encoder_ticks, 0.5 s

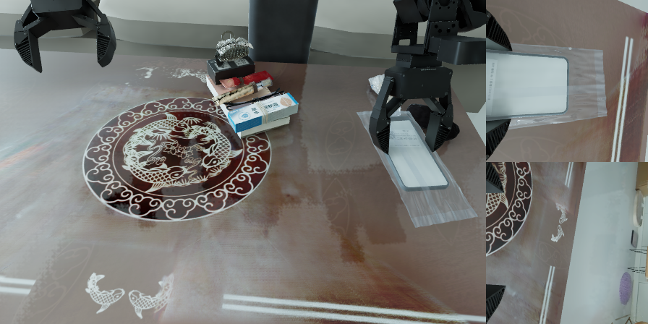R joints 9 -10 -17 -115 9 44 41, 472 -337 191, 78 23 -58, 28 -96 0, 94. L joints -29 42 -52 -92 93 29 58, 477 228 86, 46 10 -88, 17 -98 -2, 75. Camera 893 -14 493, -66 -7 -75, -11 99 1
2154,1937,1855,739,2151,2552,2511,94,1722,2522,1457,998,3111,2379,2713,75

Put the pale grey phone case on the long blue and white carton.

2154,1937,1855,739,2151,2552,2511,94,1823,2373,1412,901,3049,2225,2934,68
